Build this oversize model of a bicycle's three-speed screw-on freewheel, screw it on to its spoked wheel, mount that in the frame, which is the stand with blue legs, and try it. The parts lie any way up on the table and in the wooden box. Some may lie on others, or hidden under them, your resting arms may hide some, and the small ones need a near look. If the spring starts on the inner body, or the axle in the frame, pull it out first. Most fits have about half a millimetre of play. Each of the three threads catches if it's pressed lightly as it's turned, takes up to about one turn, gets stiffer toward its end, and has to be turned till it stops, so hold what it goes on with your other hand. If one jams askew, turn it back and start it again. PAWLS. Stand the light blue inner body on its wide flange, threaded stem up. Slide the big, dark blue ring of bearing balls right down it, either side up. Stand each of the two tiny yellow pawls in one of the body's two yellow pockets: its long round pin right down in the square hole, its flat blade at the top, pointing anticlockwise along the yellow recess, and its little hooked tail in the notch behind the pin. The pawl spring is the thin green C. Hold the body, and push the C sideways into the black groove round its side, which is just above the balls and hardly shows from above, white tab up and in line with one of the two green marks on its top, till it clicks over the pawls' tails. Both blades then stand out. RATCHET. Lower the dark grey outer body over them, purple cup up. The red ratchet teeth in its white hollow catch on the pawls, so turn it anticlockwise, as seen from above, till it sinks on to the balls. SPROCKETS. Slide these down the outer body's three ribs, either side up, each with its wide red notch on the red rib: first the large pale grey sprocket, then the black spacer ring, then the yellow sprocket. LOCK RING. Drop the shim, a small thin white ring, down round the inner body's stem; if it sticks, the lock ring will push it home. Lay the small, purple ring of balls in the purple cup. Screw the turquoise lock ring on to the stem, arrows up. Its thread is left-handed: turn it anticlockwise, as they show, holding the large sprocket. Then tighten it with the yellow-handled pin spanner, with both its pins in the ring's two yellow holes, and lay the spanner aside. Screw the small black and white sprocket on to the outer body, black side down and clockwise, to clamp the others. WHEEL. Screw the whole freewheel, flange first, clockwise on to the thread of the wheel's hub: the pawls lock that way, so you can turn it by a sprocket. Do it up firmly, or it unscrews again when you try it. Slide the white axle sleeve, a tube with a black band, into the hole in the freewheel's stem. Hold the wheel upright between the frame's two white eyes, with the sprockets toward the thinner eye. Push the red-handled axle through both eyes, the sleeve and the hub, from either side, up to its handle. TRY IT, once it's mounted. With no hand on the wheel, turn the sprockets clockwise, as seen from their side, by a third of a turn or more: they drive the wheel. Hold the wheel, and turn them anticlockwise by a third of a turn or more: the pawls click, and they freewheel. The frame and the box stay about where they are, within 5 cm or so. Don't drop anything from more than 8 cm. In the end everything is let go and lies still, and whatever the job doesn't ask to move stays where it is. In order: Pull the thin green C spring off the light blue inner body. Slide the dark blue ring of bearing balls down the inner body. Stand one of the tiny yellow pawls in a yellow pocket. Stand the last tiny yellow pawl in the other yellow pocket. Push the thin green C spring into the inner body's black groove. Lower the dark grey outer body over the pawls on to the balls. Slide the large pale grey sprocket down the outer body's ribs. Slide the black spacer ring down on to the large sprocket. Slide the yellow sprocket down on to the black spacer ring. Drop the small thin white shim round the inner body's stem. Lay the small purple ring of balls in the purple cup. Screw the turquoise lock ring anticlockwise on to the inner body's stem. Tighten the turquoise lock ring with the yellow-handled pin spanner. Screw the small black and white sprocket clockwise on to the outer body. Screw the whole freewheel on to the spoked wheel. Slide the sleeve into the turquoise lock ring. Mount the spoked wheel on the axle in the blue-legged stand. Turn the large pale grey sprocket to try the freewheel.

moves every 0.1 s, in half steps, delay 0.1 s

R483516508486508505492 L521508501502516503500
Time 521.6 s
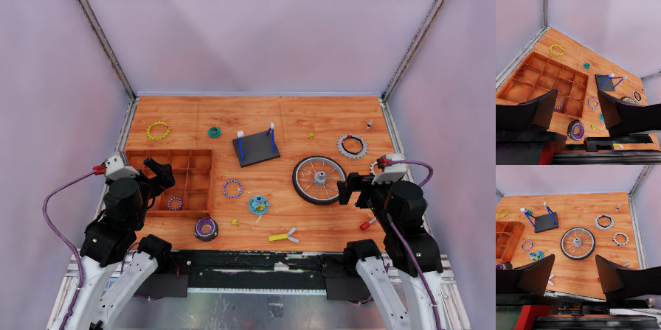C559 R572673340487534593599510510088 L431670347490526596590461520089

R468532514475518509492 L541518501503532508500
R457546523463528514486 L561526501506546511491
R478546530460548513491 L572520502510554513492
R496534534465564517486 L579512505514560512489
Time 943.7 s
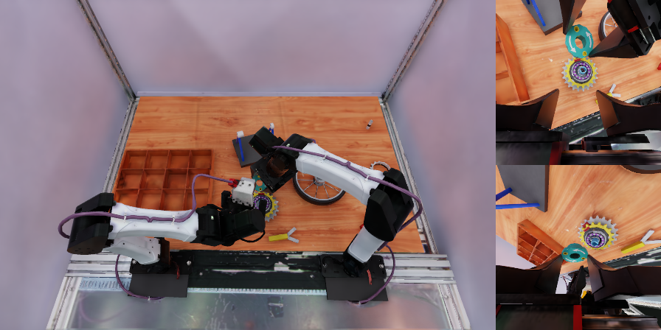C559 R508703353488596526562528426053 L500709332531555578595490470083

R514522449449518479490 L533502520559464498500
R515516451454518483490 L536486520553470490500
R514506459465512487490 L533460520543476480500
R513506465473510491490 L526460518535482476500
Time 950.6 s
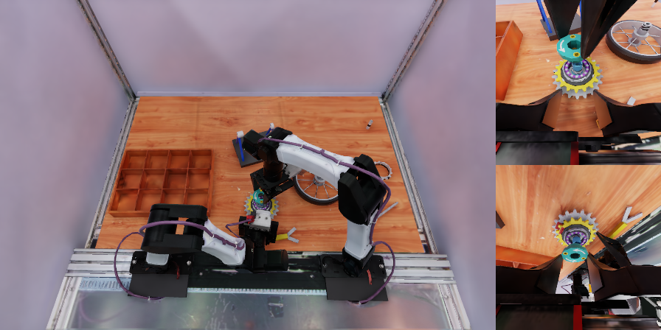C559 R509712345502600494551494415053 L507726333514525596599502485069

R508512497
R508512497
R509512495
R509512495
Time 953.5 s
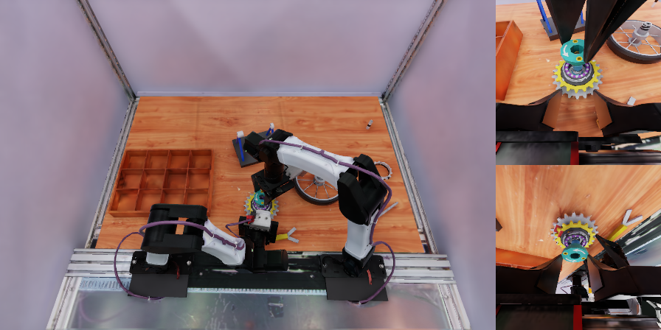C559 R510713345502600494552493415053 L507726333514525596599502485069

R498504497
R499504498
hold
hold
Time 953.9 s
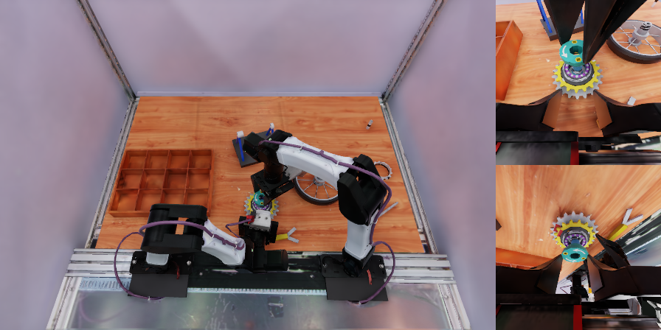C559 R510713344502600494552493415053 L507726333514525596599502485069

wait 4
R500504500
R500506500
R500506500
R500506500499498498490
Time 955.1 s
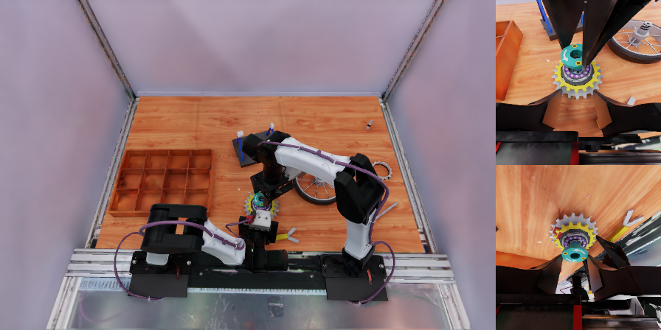C559 R510716344503600493552492415053 L507726333514525596599502485069

R500518500
R498520501501500502490
R500520503
R500520503
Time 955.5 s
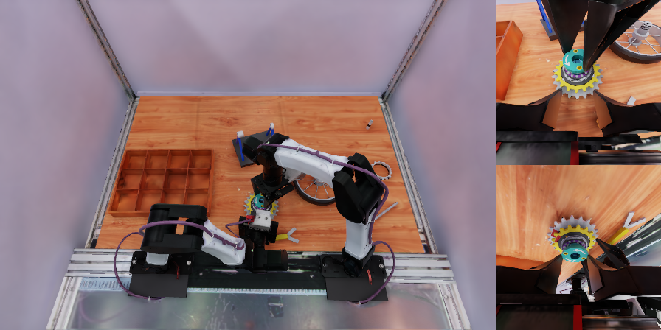C559 R510718344504600492552491415053 L507726333514525596599502485069

R500518503
R500520503502498503490
R500500500500500500490
hold
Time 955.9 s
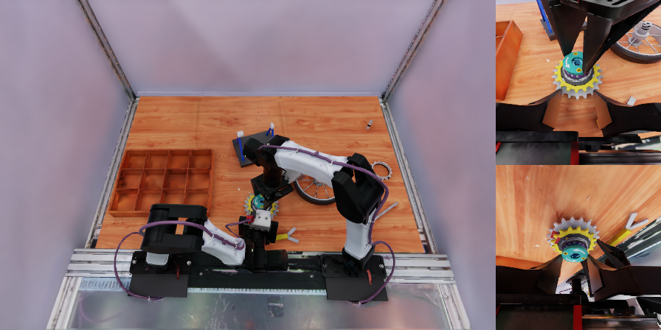C559 R510719344503600493552492415053 L507726333514525596599502485069

R500498500
hold
R500498500506500501490
R500498500511500501490
R500498500511488501490
R500498500510476503490
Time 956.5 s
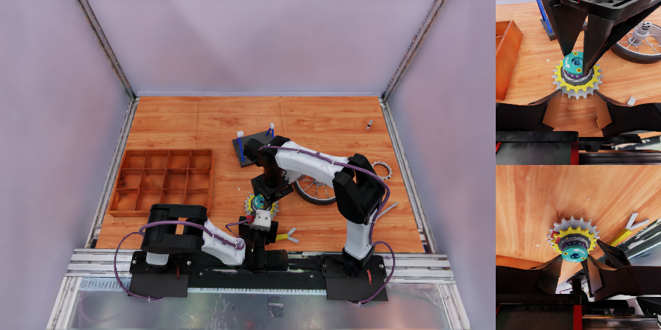C559 R510719344502600494552494415053 L507726333514525596599502485069

R500498500506444501490
R500498500504416502490
R500500500503394500490
R502500499503382500490
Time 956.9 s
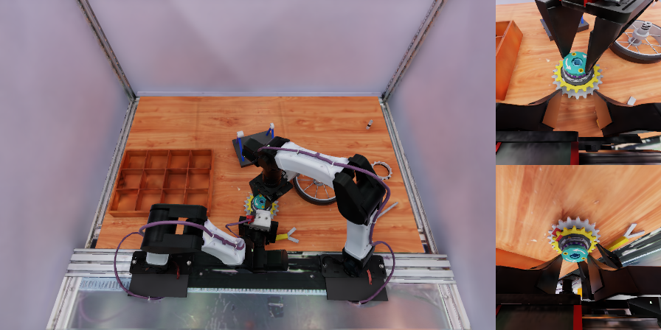C559 R510719344502600497569496428053 L507726333514525596599502485069

R502498499501376502490
R503498498501374502490
R503498498500372500490
R505496496500372500490
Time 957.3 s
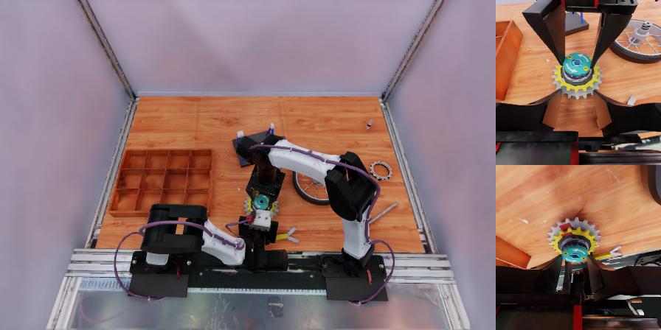C559 R509720344501600498596498473053 L507726333514525596599502485069

R508496497499372498490
R508496497499372498490
R510500497499372498490
R510502497498372497490
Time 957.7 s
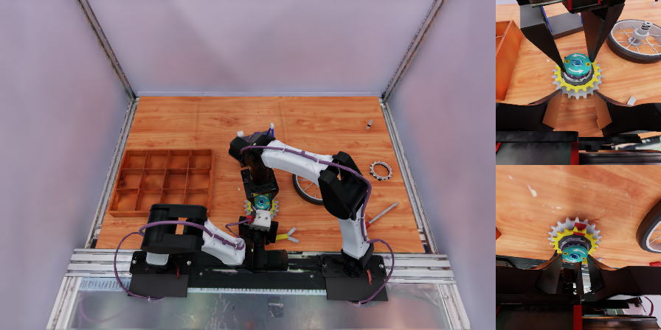C559 R509720344501600499596500529053 L507726333514525596599502485069

R510502497498370497490
R510504500498370497490
R511504501496368495490
R511504501496368495490
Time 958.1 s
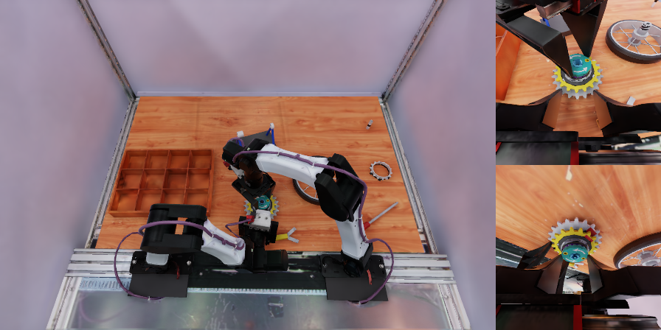C559 R508721344500600500566500575053 L507726333515525596599502485069

R500500500500500500490
R500500500500500500490
R503500498499516498490
R503498498
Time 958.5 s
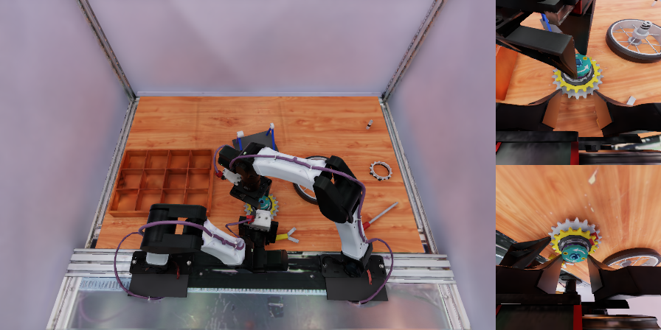C559 R508721343500600501548499588053 L507726333515526596599502484069

R504500499
R504500499497502500517
R504500499497502500517
R504500499497502500516
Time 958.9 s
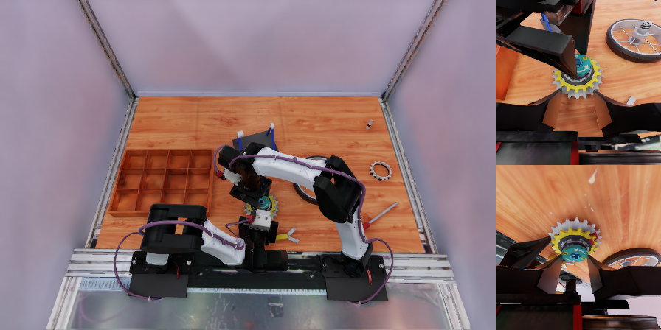C559 R508721343500600501548499588060 L507726333515526596599502484069

R504498499
hold
hold
hold
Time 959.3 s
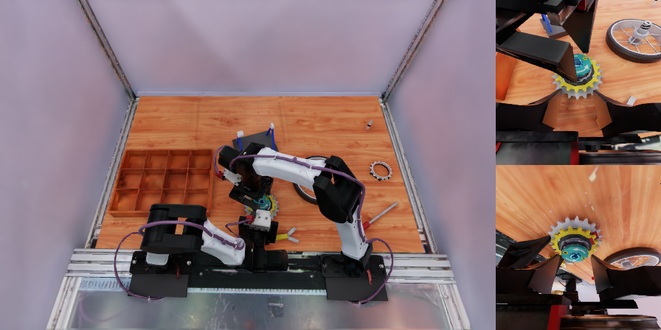C559 R508721343501600501548499588069 L507726333515526596599502484069

R502496499496500501500
R503494498492500499500
R503494498492548499500
R500494500494596499500
R495492504500636500500
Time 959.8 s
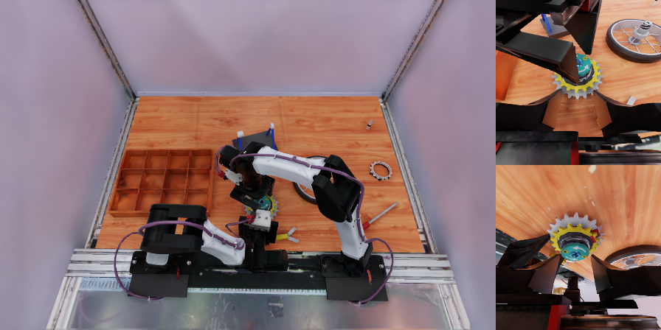C559 R510721342503600497556501583069 L507726333515526596599502484069

R492490503503658500500
R490490500503668500500
R490490497503672500500
R487482500507674502500
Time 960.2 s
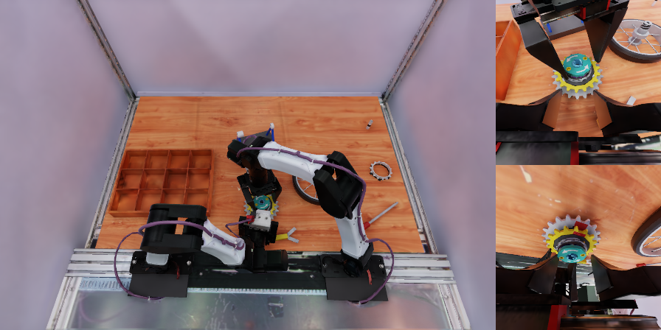C559 R511723342505600494596496526069 L507726333515526596599502484069

R483474508512676503500
R485474517514680502500
R487478523513680500500
R497484525511634501500
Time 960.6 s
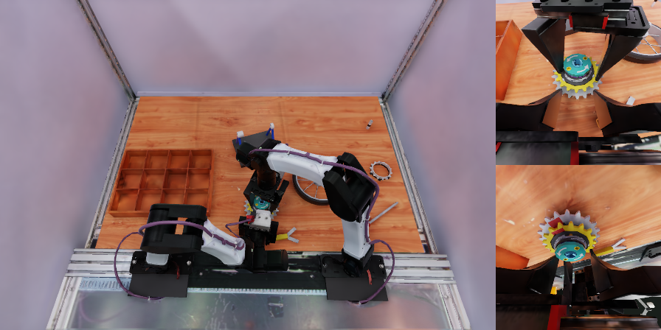C559 R509722340504600492585493448069 L507726333515526596599501484069

R501486524510586500500
R504488522508544501500
R505488519508522501500
R505488514508512501500
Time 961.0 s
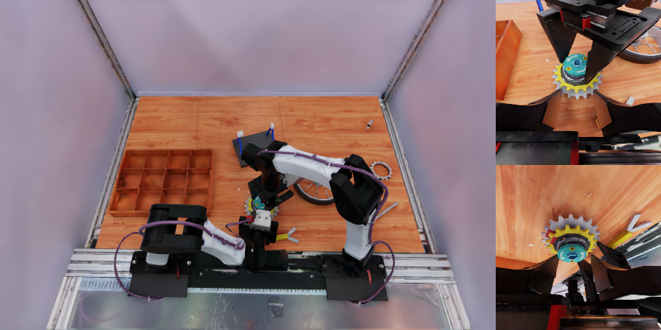C559 R509722341502600493555493417069 L508726333515526596599501484069

R503486510508506501500
R503486510508504501500
R503486510510502503500
R503486510508500501500
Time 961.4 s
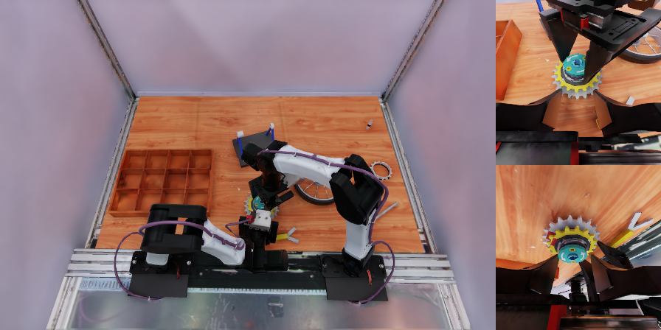C559 R509722342503600493552493415069 L508726333515526596599501484069

R503488508507500502500
R502492506
hold
hold
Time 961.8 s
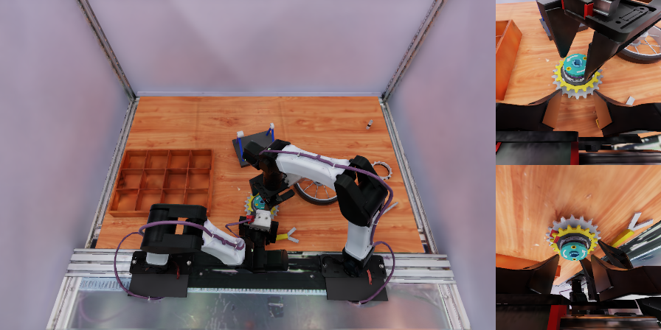C559 R509720343501600496552496415069 L508726333515526596599501484069

hold
R499502498500500500460
R499502498500500500460
R499502498500500500460
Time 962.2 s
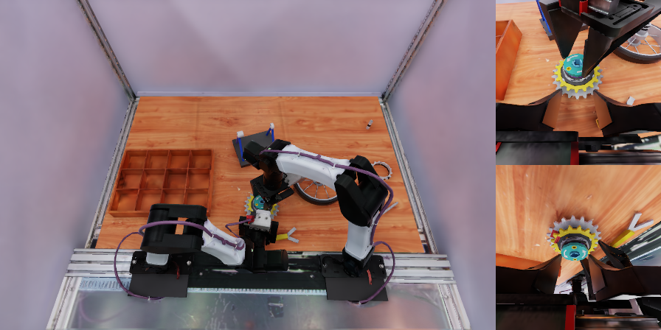C559 R509720343501600497552496414056 L508726333515526596599501484069

R500502497499498498460
R500502497499498498460
R500502497499500498460
hold
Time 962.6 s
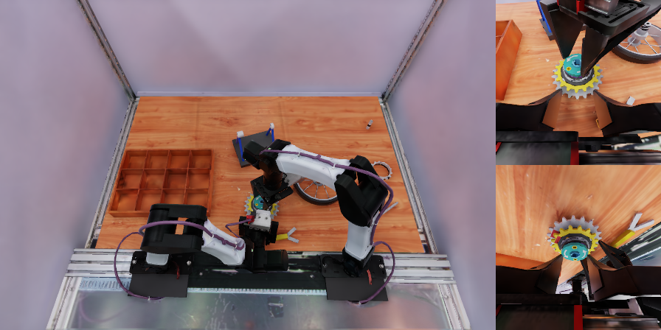C559 R509720343501600497552497414053 L508726333515526596599501484069

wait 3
R502502499499488498490
R502506499500476500490
R500508500500450500490
R498512501500428500490
R498514501500410500490
R498516501497402500490
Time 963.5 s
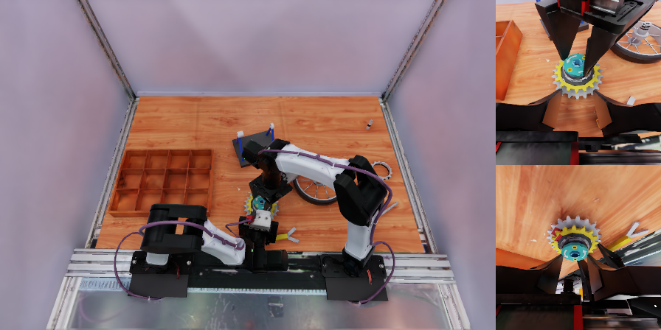C559 R509720343501600498567498426053 L507726333515525596599502484069

R502516499497396500490
R502516499497394500490
R503516498497394500490
R504516499499394498490
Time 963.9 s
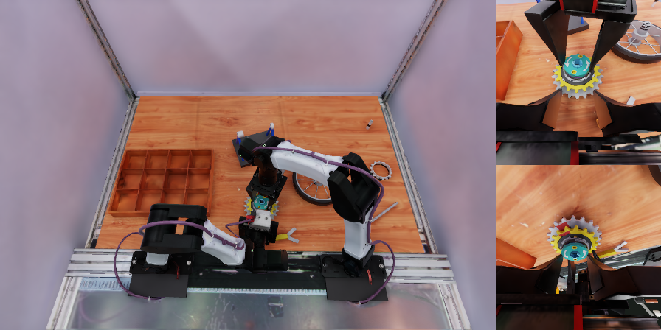C559 R509720343500600497592499461053 L507726333515525596599502485069

R504516499500392497490
R504516499500392497490
R504516499499390496490
R506516501499390496490
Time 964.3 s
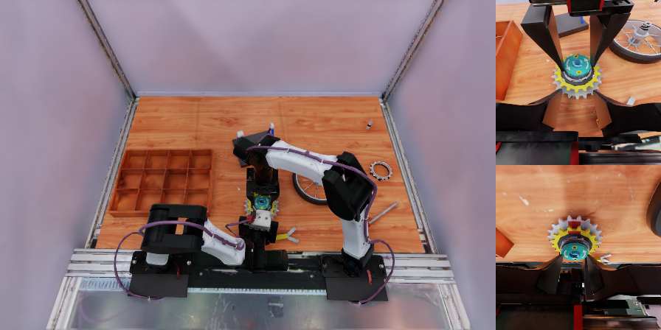C559 R509721343499600498600501505053 L507726333515525596599502485069

R506516501499390496490
R506516501499390496490
R506516501499390496490
R506516501499390496490
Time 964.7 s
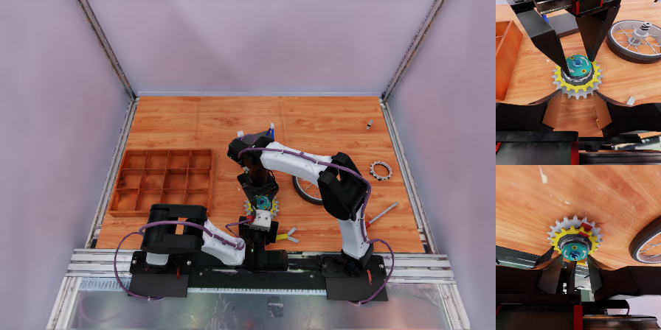C559 R509721343499600498587502549053 L507726333515525596599502485069

R506518501499390496490
R506518501498388494490
R500500500500500500490
R500500500500500500490
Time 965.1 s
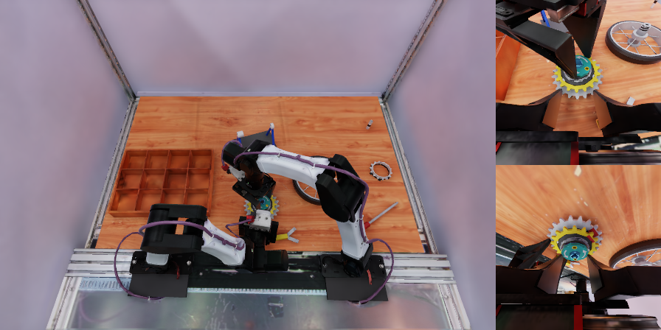C559 R509721343499600499561502579053 L507726333514525596599502485069

R500500500498510501490
hold
hold
R500500497497500500517 L502502499498500501516
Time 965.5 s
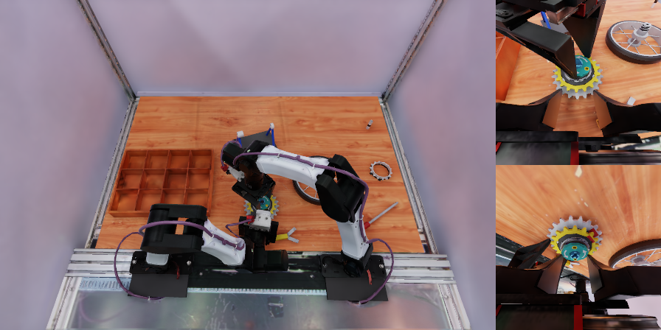C559 R509721343499600500562501578053 L507726333514525596599502485069

R500500497497500500517 L502502499498500501516
R500500497497500500516 L502502499498500501515
L506500498
R496502501 L509500498
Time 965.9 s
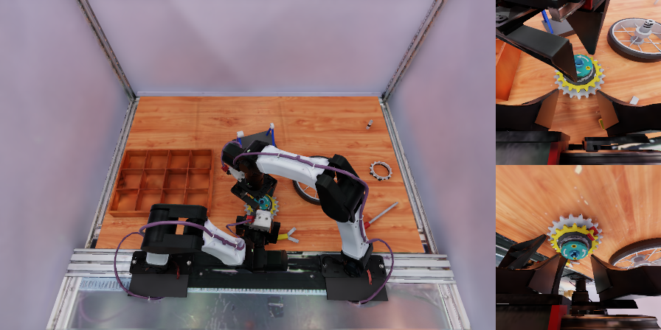C559 R509721343500600499562501578069 L506726333514525596599505485084

R496502501 L509498498
R494502499 L509498498
R496468501501498504500 L509470498
R496436501502498506500 L507446500
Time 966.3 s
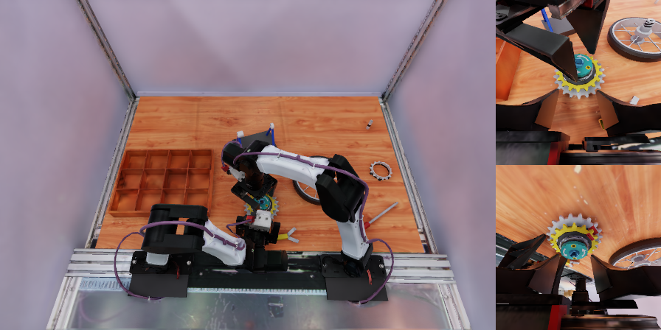C559 R510721343500600499562501578069 L507726333514525596599504485084

R498432504503492518500 L506430498499504498500
R501438504506484528500 L505418496498508497500
R510460500508478540500 L507434492492518503494
R507474502511472547500 L510454490490528513494
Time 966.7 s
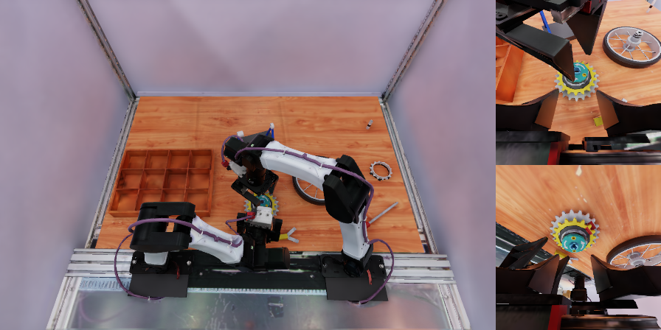C559 R510714343495600499560504580069 L508718332516526595599501483083

R495486506513468553505 L513480485487540520489
R483492513515466556505 L517496482484546522493
R477492515516464561505 L523500480483550521489
R475492517518464562500 L531496481483552518493
